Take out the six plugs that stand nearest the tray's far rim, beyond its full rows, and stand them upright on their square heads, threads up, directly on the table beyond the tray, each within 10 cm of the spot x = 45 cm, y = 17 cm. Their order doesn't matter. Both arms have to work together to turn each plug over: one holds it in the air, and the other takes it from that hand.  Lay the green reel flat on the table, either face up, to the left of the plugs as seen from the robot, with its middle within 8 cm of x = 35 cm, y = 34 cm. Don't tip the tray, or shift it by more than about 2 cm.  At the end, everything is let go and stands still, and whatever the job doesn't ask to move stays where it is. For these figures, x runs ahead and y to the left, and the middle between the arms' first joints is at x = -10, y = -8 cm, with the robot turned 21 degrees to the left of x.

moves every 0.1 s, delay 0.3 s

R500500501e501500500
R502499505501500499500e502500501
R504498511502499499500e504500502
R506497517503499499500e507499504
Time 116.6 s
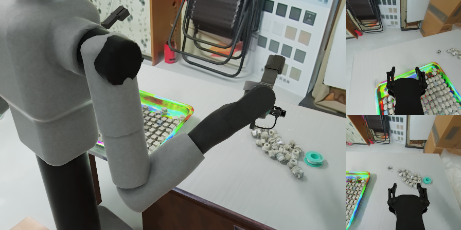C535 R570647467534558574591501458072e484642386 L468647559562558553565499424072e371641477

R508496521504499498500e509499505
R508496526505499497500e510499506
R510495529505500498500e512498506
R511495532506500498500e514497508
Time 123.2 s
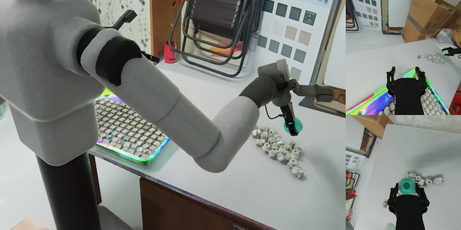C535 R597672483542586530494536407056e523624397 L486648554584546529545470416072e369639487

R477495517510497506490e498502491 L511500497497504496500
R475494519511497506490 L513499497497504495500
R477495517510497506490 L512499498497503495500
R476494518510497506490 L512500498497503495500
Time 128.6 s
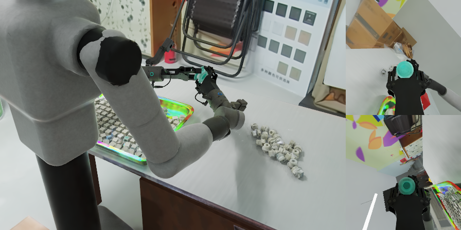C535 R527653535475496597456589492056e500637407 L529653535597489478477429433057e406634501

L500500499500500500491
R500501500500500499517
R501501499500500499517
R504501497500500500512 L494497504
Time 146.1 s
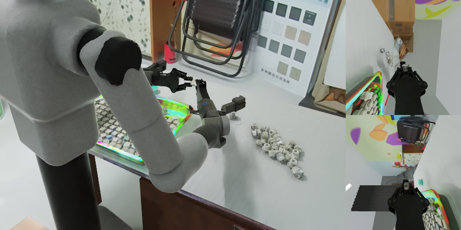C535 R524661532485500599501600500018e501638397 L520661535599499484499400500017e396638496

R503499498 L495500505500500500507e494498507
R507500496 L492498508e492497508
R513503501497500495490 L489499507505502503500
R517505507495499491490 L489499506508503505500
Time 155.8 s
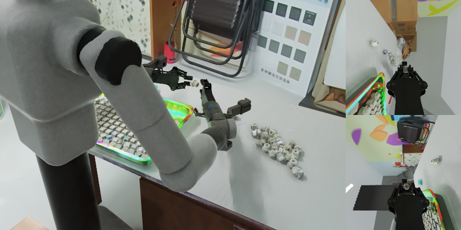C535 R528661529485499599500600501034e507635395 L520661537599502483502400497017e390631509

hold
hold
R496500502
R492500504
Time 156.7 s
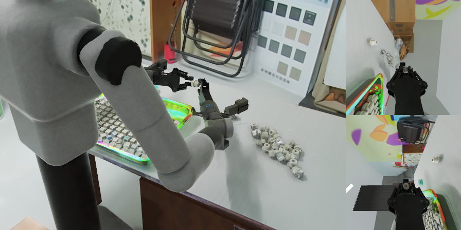C535 R525661531485499599499600501034e506636396 L521662537599500484500400500017e392632508

R498499501500501499476
R498500500501500500485
R498500500500499500492
R498500500500499500492
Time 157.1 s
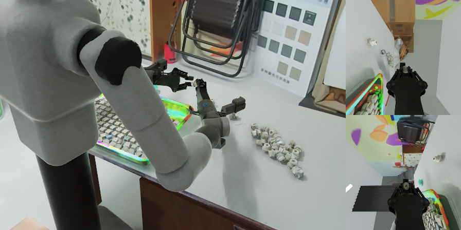C535 R524661532486499599500600500019e505636396 L521662537599500484500400500017e392632508

R498500500500499500492
L499500501500500500514
L499500501500500500508
R502501498 L495500505500500500505
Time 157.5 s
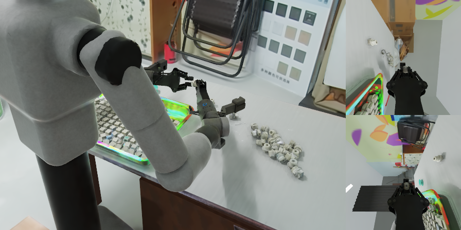C535 R524661532486499599500600501019e505636396 L521662537599500484500400500017e392632508

R509500496 L490500508
R513502499497500495490 L487502510504500504500
R514503503495500491490 L487503508507501508500
R513503506493499487490 L486502505511502510500
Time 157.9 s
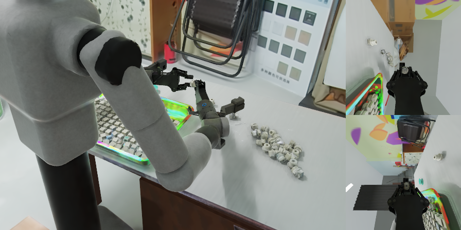C535 R523662532484499599499600501019e506636396 L519661538599500484499400500025e390632509

R511504507491498485490 L485503504513503512500
R510501509491498484490 L485504501514503512500
R509501510491497484490 L485504499515503512500
R509501510491497484490 L485506496514502513500
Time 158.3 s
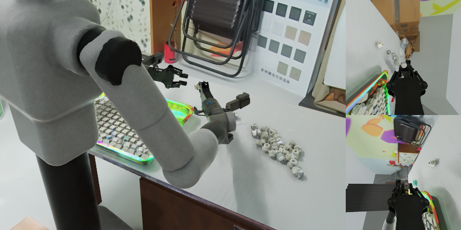C535 R528665533483513598517598490019e510634398 L514663541597517483514402486025e384629512

R509501509491498483490 L485506495514502513500
R508501509491497484490 L486505493514503512500
R508502510491497484490 L487506494514503513500
R509502510491498484490 L487506493514503513500e494498500
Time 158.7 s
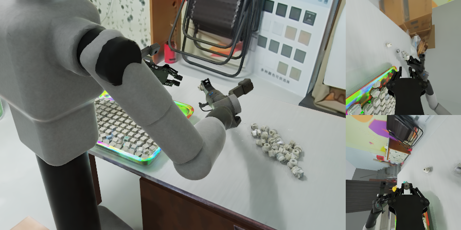C535 R531667537485531594541588477019e515630401 L508665540591538486531411466025e377626515

R507504509491497484490 L488504493514504512500e496499500
R504503510491497484490 L488505493513503512500
R506505509491497484490 L487507494514503513500
R504506508491497485490 L489506493514503512500
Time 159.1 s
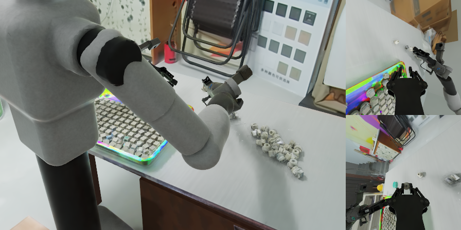C535 R534670540490547588562572468019e519627406 L503667538582557492545428447025e373625516

R506507507491498484490 L490506494514503512500
R503508507491497484490 L490508493514503513500
R503510506490497485490 L492508494514503512500
R503510504490497484490 L494510494514504512500
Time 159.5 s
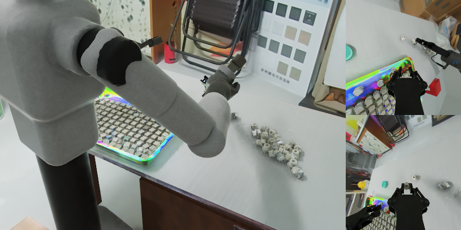C535 R536673543500560580578550462019e520623412 L497670536569572502555450434025e374624517

R502509503491497485490 L495510495513503512500
R500505502495498491490 L498506496508502507500
R500504501496499493490 L500505498506502505500
R502505500495499492490 L498507501508502507500
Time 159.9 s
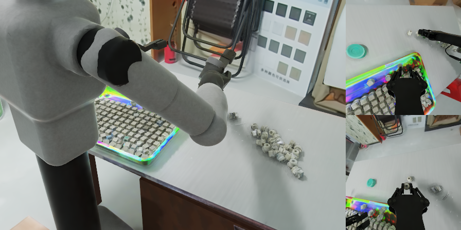C535 R537678544512570571588525460019e521621418 L494675534554582516560475424025e378624517

R499504502496499493490 L500507500507502506500e511506495
R501504501497499494490 L500507500506501505500e510506495
R501503501497499496490 L499506500503500504500
R502503501497500495490 L498506500504501505500
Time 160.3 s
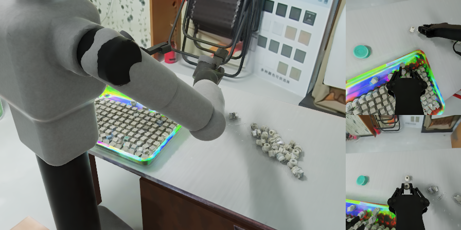C535 R537680544518572566591513461019e520620421 L494676534549585522559487420025e382625517

R501503501496499493490 L499506502506501506500
R500504500496499494490 L500506500506501505500
R501501501499500497490 L500503501503500503500
hold
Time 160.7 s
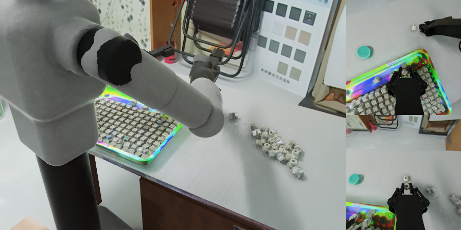C535 R537682544523574563592503462018e519620423 L493679534543586527559496419025e385627516

hold
hold
hold
hold
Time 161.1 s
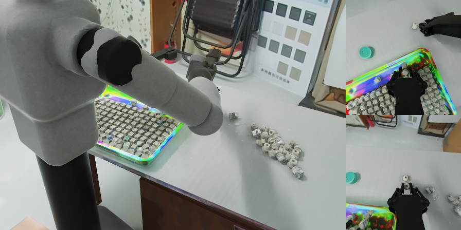C535 R537682544525574562593500462018e519620424 L493680534540587529559500419025e387627515

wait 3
R500506500 L502506501
R500511501 L505511503
R498515500 L504515502
R498515500 L502515502
R498516500 L500516501
R498516500 L500516500
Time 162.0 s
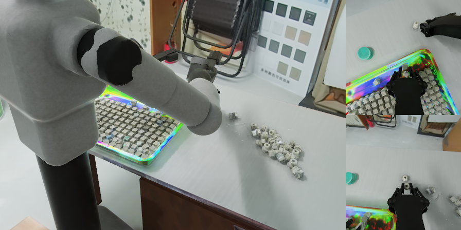C535 R538686545526574562592500462018e518620425 L495683535540587530559500419025e388627515

R499511500 L499513499
R499507499 L499509498
R499503500500499500514 L499505498500501500485
R498501501500499500512 L499502498500501500485
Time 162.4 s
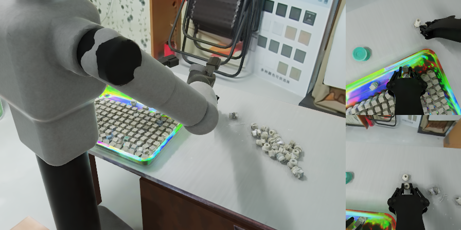C535 R538691544526574562592500462018e516620426 L495688535540586530559500419025e388628515

R499500501500500500508 L498501500500500500491
L499501500500500500494
L499501499500500500494
L499501499500500500494
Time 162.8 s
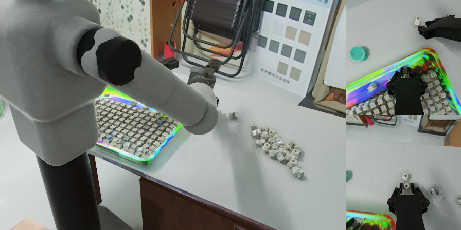C535 R537692544525574562593500462029e516621426 L495689535541586529558500419016e388628515

R500492500 L499494499
R500485500 L499487498
R501475501503501504500 L501476498497499496490
R501469501505501508500 L501469498493499493490
R501470499508502512505 L500470500490498490490
R499473498510503515505 L501472500487497487490
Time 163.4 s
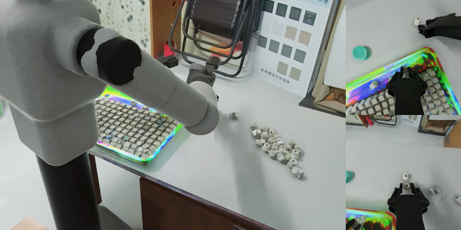C535 R537687545524574563592503462029e518620424 L495685534542586528559497419016e386627515

R500480495510503516500 L502478501487497487490
R500484495510503516500 L503482503487497487490e482501496
R500487493510503516500 L505484502486497487490e486502494
R499487492510503516500 L506485503486497488490
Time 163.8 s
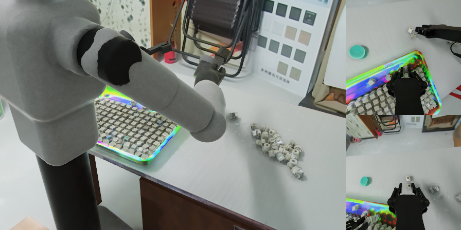C535 R536676544511569571588527461033e521621417 L496674533556582514558473423016e380626516

R500488490510503516500 L508488505487497488490
R500489490510503516500 L510490507487496488490
R500491488509503516500 L511493506486496488490
R499492487510503516500 L513493507486497488490
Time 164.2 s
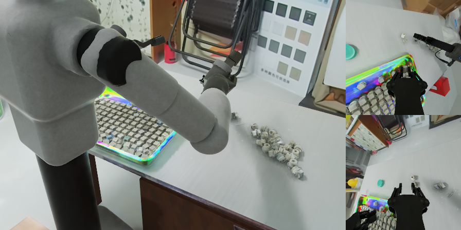C535 R535671541498559581577553463034e521623409 L499667533571571500553448433016e375626514

R499493486510503516500 L514496507486497488490
R499495485509503516500 L515497507486497487490
R499494486509503515500 L515499506486497488490
R499495486510503515500 L515499507486496488490
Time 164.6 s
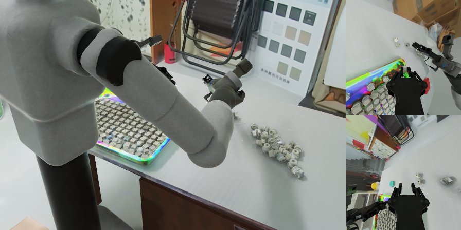C535 R535667536489545588559574469034e520626402 L504664535583555490543427448016e375627513

R498495486510503516500 L515498506486496488490
R498497485509503516500 L515499505486497488490
R495497487509503515500 L516499504486497488490
R494498490508503514500 L515498504488497489490
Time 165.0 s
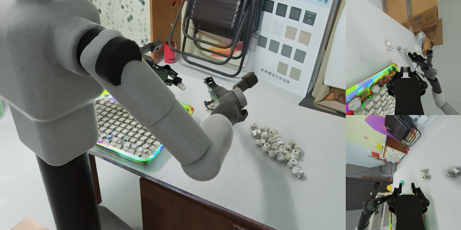C535 R533664531483528594539590480034e517629395 L510663537592536484530411466016e379630511

R495499494505502510500 L511498503492498492490
R495499499504501508500 L509499502493499494490
R494498502505501508500 L508498500493499494490
R493499503505501508500 L507499499493499494490e512505492
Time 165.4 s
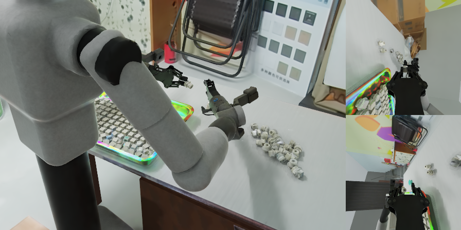C535 R531662527483515597520597489034e513632392 L516662538597519483516403483016e385632508

R495500502504502508500 L507499499494499495490e511505492
R497500501503501505500 L505499500496498497490
R497500502503501505500 L504500499496499496490
R496500503504501507500 L504499498494499494490
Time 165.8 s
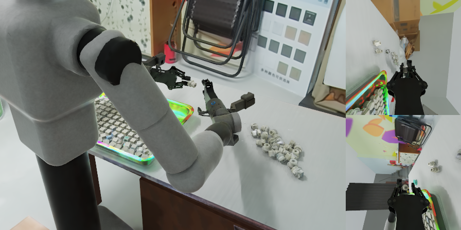C535 R529661529484506598509599495034e510634393 L519662537598509483507401492016e389633506

R496500503504501507500 L504501497494499495490
R499501501502501503500 L503499498497499498490
hold
L501498501
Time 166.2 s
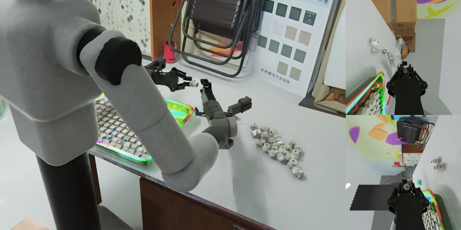C535 R528661530485500599501600500034e508635394 L520662536599501484501400499016e391634505

hold
hold
hold
hold
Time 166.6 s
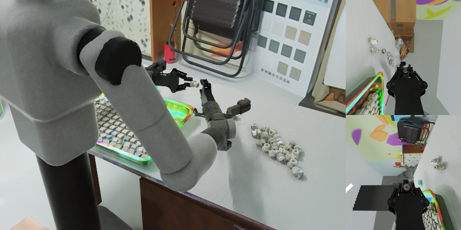C535 R528661530485499599500600501034e507635395 L520662536599501484501400500016e392635504

R495500501
R491500503
R488500505
R488500506
R490500505499499501500
R493499504
R496499502500499500476
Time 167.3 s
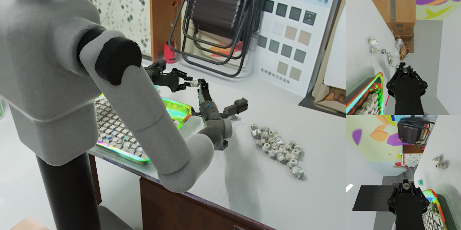C535 R524661531486499599500600501034e506636395 L520662536599501484501400500016e392635504

R497499501500500500476
R498500501500500500486
R498500501500499500492
R498500501500499500492
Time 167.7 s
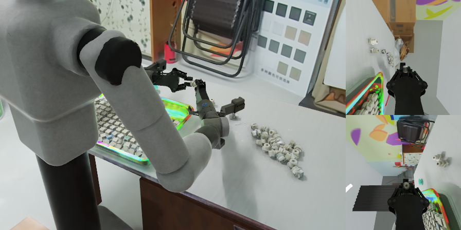C535 R523661532485500599500600500018e505636396 L520662536599501484501400500016e392635504

R498500500500500500492
L499500500500500499514
L499500500500500500510
R502501499 L494501504500500500506
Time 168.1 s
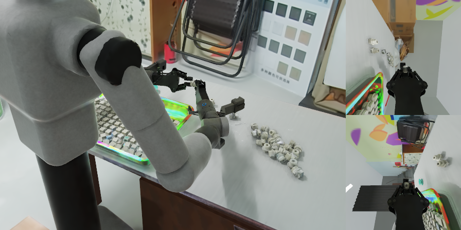C535 R523661532486500599499600500018e505636396 L520662537599501485501400500016e392635504

R507500497 L489499509
R510502503498499496490 L485503510502499505500
R511504509495499491490 L483505508504498510500
R509503513492498487490 L482502502506498513500
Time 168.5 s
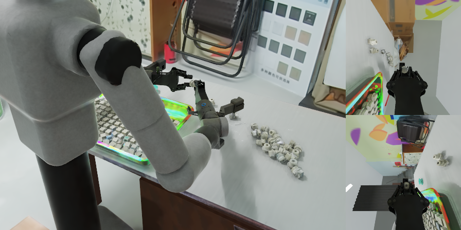C535 R523662532485500599499600500018e506636396 L518661538599500484500400500025e390634505

R507503513491498485490 L482503499507498516500
R507501514492498484490 L483502496507498516500
R505501515491497483490 L483503494507497516500
R505501515491497483490 L484503492507497516500
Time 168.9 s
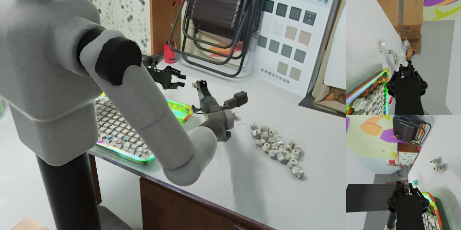C535 R526664536483514598516598489018e510634400 L512664540597521488520402493025e382634504

R505499515492497484490 L485503491507497516500
R504501515491498484490 L486503491508498516500
R503501515491498484490 L486503490507498516500
R502500515491497484490 L486503489507498516500e502503495
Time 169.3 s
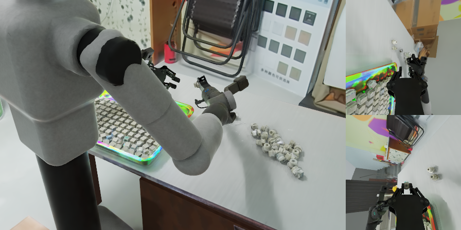C535 R527667542484531594540589478018e514630405 L505666538589546497545412485025e375634503

R503501515491497484490 L487504488507498517500e506504495
R503503515491497484490 L489503488507497516500
R503505515491497484490 L490502489507498516500
R503506514491497484490 L490504489507498516500
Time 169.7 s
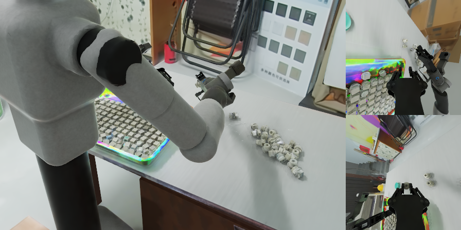C535 R528668548490547587561572468018e517626412 L498669535573568506567429479025e376634503

R503507513491497484490 L490504490508498516500
R502508511491497484490 L491506489507498516500
R502509510490497484490 L492506490507498516500
R502512508490497484490 L493509492507498516500e516459559
